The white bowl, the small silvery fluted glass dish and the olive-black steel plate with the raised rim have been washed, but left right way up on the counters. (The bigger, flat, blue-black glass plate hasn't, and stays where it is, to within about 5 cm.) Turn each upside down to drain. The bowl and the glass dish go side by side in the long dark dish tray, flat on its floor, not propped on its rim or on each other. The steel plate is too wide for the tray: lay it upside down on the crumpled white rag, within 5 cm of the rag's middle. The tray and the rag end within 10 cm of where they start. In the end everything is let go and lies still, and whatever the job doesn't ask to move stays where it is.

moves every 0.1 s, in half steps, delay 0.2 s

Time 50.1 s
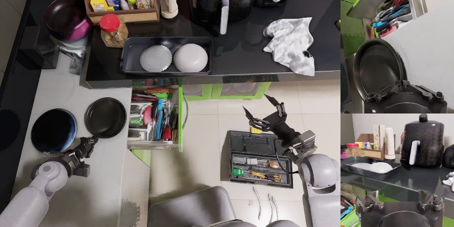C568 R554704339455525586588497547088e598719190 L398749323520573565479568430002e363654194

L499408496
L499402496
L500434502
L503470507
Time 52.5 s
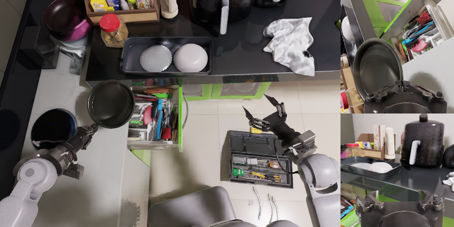C568 R554705339455525586588497547088e606710188 L416711326531562572461577450002e364652187

Re537458499 L565482528514516503499
R500504498 L566488526512514503499
L563488527511514505499
L563488527513516505499
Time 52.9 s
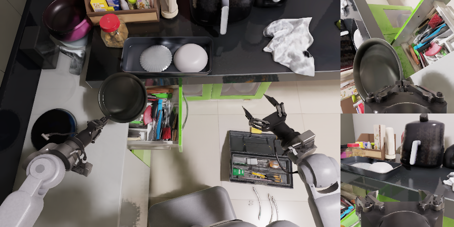C568 R554705339455525586588497547088e610707188 L428706331537556574455581462002e363651193

Re529464501 L563486529514514503499
Re533460502 L561488529514512501499
R489496502498498508500 L563488529514514503499
R480486506496496518500 L561490529514514503499
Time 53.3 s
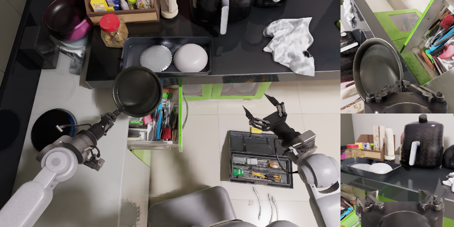C568 R554704339455525586588498547088e611705188 L439704336543551575450582473002e363650202

R471480508494492527489 L561486531514512503499
R467476511492492533489e520494529 L559488530514512503499
R466476513492492535485e525488533 L561486529514514501499
R464480512490490533491 L559488530514512501499
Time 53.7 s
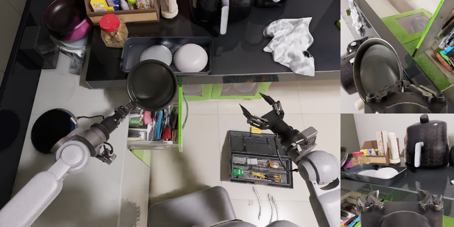C568 R549701340449521583586512550082e612705191 L452701342549544575445583487002e364650212

R466480513488490532488 L559488530514512503499
R466478513486488532492 L563488529514512501499
R469478511486488532488e532478540 L561486531514512501499
R470478513486490532492e538466540 L561488531514512501499
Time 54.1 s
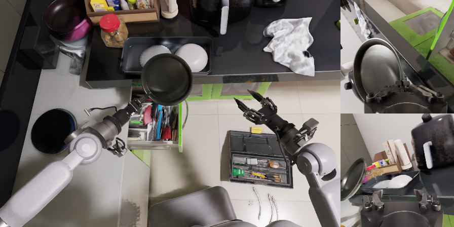C568 R540695341437512576574539555065e615706199 L466697348556537574443582502002e367649224

R472488512483490527488 L555488529514510501499
R477490511485492521492 L545492525510508500499
R483492510490494518495 L536494521508506500499
R492500508493496511500e528464519 L519494515506502501499
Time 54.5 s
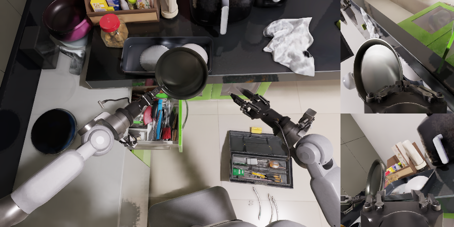C568 R534690343429505570559557557052e619704206 L478695353562531573443581514002e370650234

R494502507492498506493e535454519 L516496510504502501499
R492504506490498506493 L516496512506502501499
R494500507492498508495 L518494512506504499499
R496502507494498507500 L514498510
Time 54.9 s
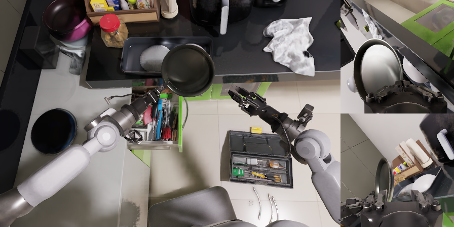C568 R531688344426502567553564556046e622701210 L482693355563528572443580518002e372650238

R497502505494498507500e519470515 L512500509502502499499
R495504505492498506500e523466514 L513498507504502501499
R495508505493498504500 L512498509
R496506507493500504500 L512496509504502499499
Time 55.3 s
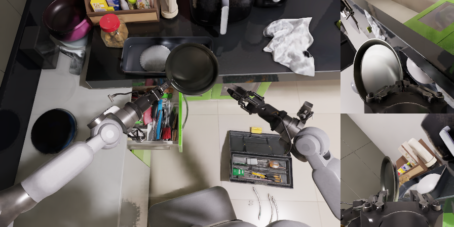C568 R530687344424500565548568556045e624699212 L485693356565527572443579522002e373651241

R501504506 L506498508
R503506505 L499500504
R503508505e511480505
R503508505e511480505
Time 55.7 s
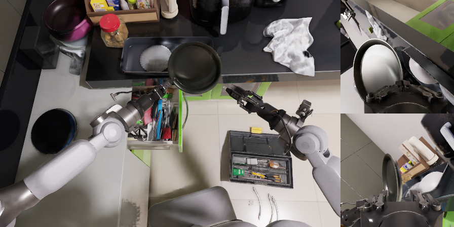C568 R529687344423499564545570555045e625697214 L486692357565525571444579523002e374651242

R503508505
R503506503
hold
hold
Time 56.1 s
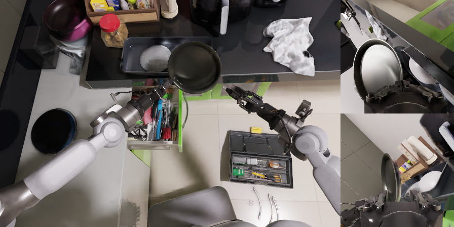C568 R529687345424500565546570554045e626696214 L486692357565525571444579524002e374651242

hold
hold
hold
hold
